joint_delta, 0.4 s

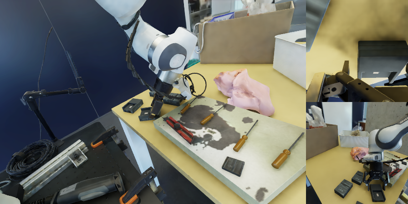R joints -30 56 39 -101 -13 121 -129, 527 137 18, -41 35 -84, -64 -77 0, 87. Camera 294 -361 377, 39 78 -49, 81 -55 -22

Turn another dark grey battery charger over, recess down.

R499496500496500496503456
